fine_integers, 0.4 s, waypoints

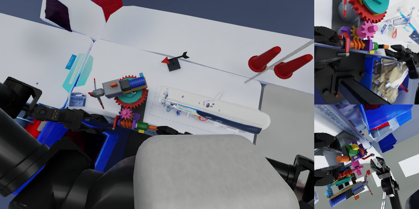R 178 57 131, 15 98 -10, 42 3 91, 31. L 135 303 148, 3 -72 -69, -99 -10 5, 27. Camera 149 58 863, 20 5 -98, 24 -97 0
17752,5735,13053,-6197,-21174,-19748,3129,13522,30316,14827,18430,-16388,7332,2695

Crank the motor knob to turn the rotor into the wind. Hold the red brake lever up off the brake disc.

17585,4671,13188,-6175,-21172,-19746,3198,13524,31239,15530,18413,-16419,7302,2840
